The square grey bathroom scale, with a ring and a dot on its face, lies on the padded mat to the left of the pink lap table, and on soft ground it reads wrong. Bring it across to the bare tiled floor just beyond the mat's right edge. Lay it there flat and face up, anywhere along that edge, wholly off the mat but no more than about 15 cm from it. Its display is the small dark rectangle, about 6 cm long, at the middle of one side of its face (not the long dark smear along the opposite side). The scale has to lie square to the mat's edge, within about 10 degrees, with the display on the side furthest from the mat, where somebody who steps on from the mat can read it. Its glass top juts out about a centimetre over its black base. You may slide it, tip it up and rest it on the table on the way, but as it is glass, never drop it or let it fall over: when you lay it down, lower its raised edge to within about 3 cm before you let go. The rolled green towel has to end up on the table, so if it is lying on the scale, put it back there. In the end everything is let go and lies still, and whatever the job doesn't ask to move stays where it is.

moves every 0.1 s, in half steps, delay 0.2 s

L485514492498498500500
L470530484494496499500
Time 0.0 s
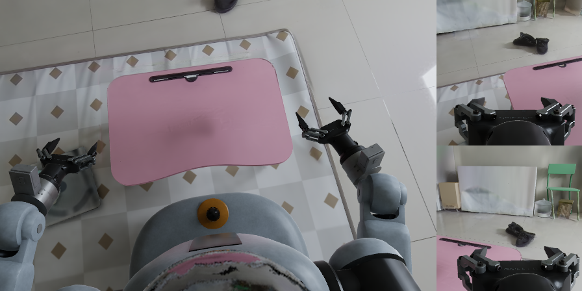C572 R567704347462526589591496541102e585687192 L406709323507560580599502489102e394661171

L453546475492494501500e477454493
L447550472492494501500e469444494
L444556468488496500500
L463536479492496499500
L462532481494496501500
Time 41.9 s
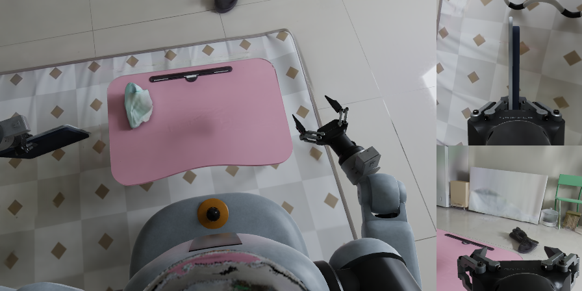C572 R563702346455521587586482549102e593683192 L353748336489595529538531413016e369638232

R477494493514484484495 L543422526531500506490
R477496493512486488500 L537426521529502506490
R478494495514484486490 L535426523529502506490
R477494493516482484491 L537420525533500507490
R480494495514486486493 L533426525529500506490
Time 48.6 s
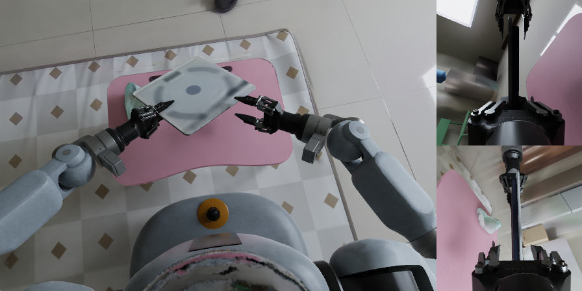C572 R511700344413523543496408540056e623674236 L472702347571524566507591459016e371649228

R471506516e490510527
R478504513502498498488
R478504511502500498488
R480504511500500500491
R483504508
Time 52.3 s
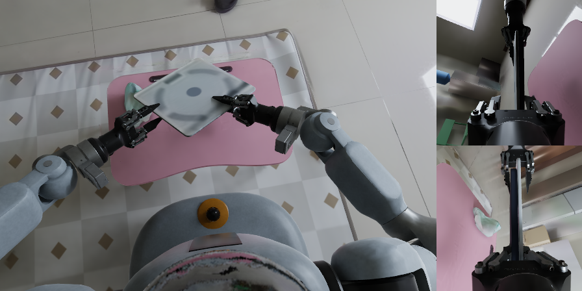C572 R499704350413524543494408540016e616681244 L462695338571522566507592462045e368638219

R549502539499520506490 L441510472
R557506540499522506490 L454514481
R559508541499524504490 L460514486
R559510541499524504490 L457516488
R559510539501522504490 L457516488
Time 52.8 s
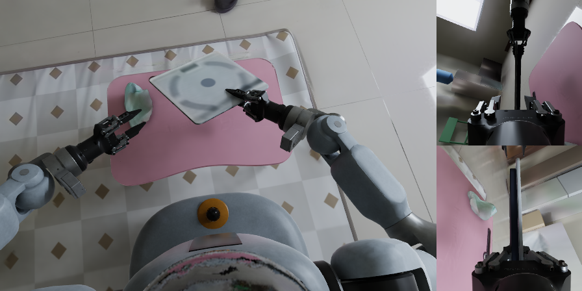C572 R511707359421523557503409541016e616681241 L452692333572521566508592462045e367629213

R559510539501522504490 L459516488
R541506526501516504490 L469516492
R541506524501516504490 L473518492
R548508529501520504490 L473516490
R563512537502524502490 L469516492
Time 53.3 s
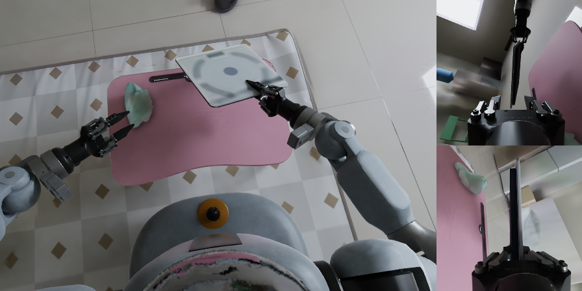C572 R524710366431521569512409539016e616682236 L446691331572521566508592462045e367625211

R543506524502516502490 L477518493
R544506518502516502490 L479518493
R554510522502520502490 L477516491
R567516528500526502490 L473518492
R542508518502516500490 L479520493
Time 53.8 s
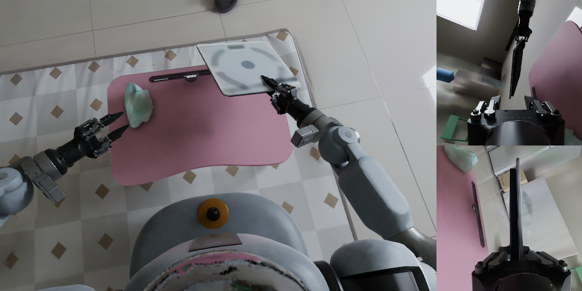C572 R538715373445521581520409537016e614683233 L442690330572521566508592462045e367624210

R539506512502514500490 L479518493
R553510513502520502490 L475518490
R570520518500526502490 L471518490
R543512512500516500490 L479520491
R539510508502514500490 L479520491
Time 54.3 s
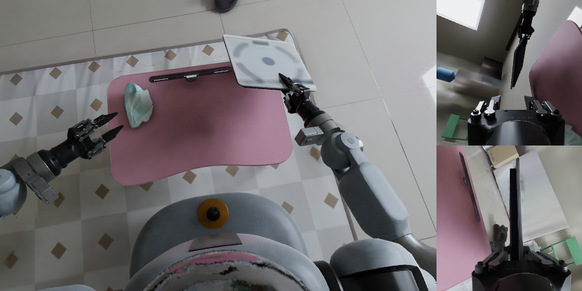C572 R552720378461522590527410533016e612685229 L439690329572521566508592462045e367622209

R551512507502518500490 L477518491
R571522510500524500490 L473518490
R546514506500516500490 L479518491
R540510502500516500490 L479520491
R551514499500520498490 L477518491
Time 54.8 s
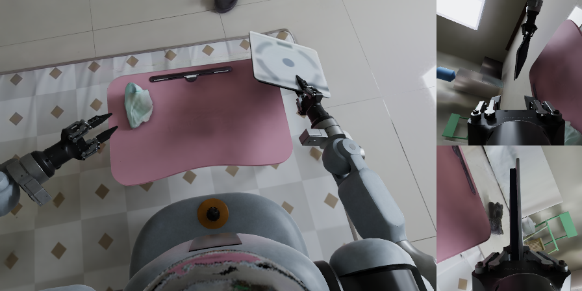C572 R565726379476523594532410531016e609687225 L436689329572521566508592462045e367620208

R565522499498522498490 L473518490
R542512500500514498490 L479520491
R543512498498514500490 L479520491
R553516495498518500490 L477518489
R568524493496522497490 L473518490
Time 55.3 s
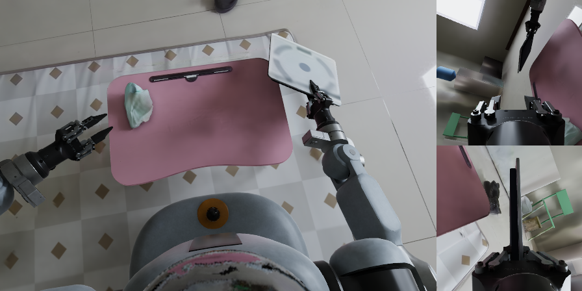C572 R576732378491526596536411528016e606689223 L433688328572521566508592462045e367619207

R545516496498516498490 L477520491
R543512494498514498490 L477520491
R551514493496518497490 L477520489
R570522490494522497490 L473520488
R546514492496514499490 L479520489
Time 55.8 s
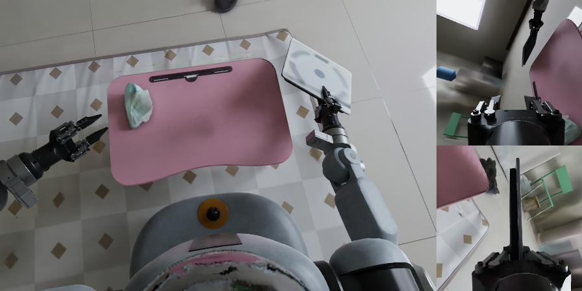C572 R591739376508532595539412526016e603690221 L430687327572521566508592462045e367618206

R544512492496512499490 L477520491
R554514489494516499490 L477518489
R569522485492520497490e484510496 L473518490
R546512490496514497490 L479520491
R544510490496512499490 L479520491
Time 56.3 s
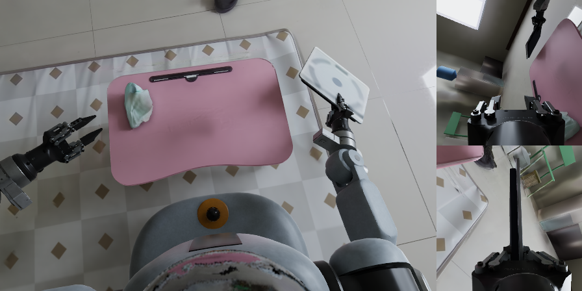C572 R605746373522538590543414526016e601692220 L427687326572521566508592462045e367617206

R554512489494516499490 L477518489
R571518484490520497490 L473518488
R546510490494512497490 L479520491
R542506492496510499490 L485522492
R552510487494514499490 L489522492
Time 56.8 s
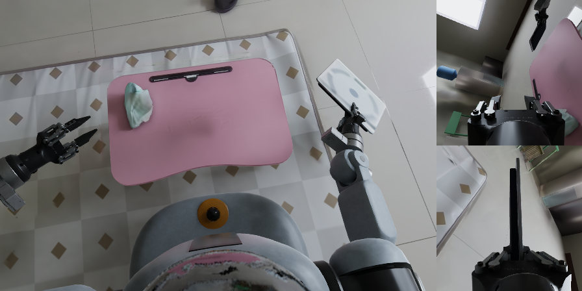C572 R618752368535544583547415526016e598693219 L424686326572521566508592462045e367616205

R570516478490520499490e483510504 L491522493
R548506487494512499490e479512503 L491520493
R546504488496512499490 L491520493
R557506484494514499490 L493516495
R568512475492518499490 L494510497
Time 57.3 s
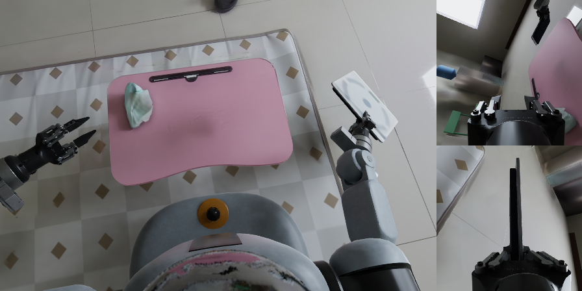C572 R629757363543551575551418526016e595695220 L423688325571522566507592461045e367616205

R549506485494512497490 L498506498
R547504484496512497490e481512507
R553506479494514499490e477514507
R567512469494518501490
R549504483496512499490
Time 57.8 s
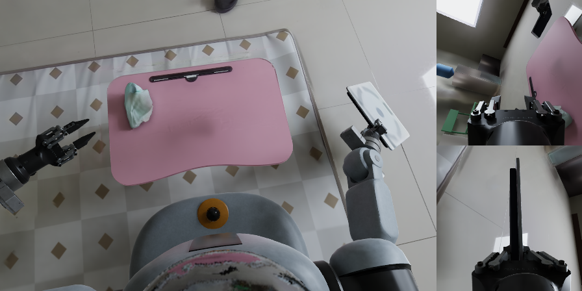C572 R642762356552556564556421524016e593696221 L423689325571523566507592460045e367616205

R547500482496510499490
R554502477496514501490e482510512
R567500471496516499490e478512513
R543496484498510498490
R532494490498508500490
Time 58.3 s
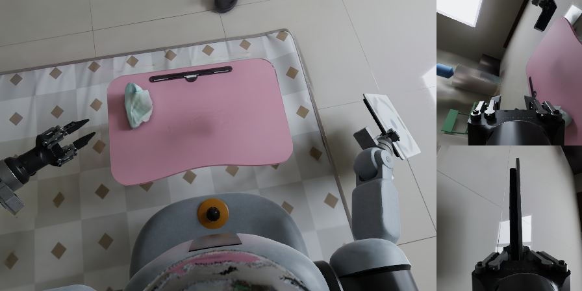C572 R656765349559561553561423520016e590698223 L422689325571524566507592460045e367616205

R532494490498508500490
R538492487498510500490e478510515
R536490491500508500490e473514516
R525492495502506500490
R521492497500504498490
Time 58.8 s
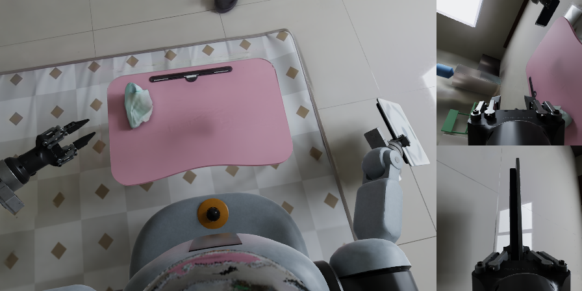C572 R663766345561563547564425517016e587699225 L423689325571523566507592460045e367616205

R519492497498504498490
R514490500e480508513
R514488502500504500490e475510519
R516490500501510506490
R518490499499510506490
